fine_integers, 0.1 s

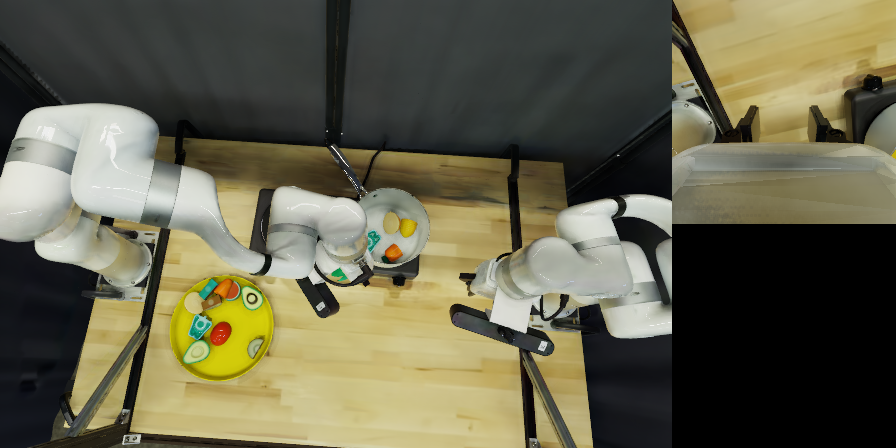R -45 -303 201, 0 0 -100, 26 96 0, 46. L -2 -21 193, 0 -8 -100, -80 -60 5, 33. Camera -204 3 1084, 31 1 -95, 7 -100 1
-4515,-30268,20119,-4175,-31125,6,4559,-242,-2077,19315,27461,-13675,603,3343

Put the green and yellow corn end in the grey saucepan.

-4517,-30252,20140,-4165,-31120,-3,4576,5418,-8536,25114,26364,-12299,2162,2264
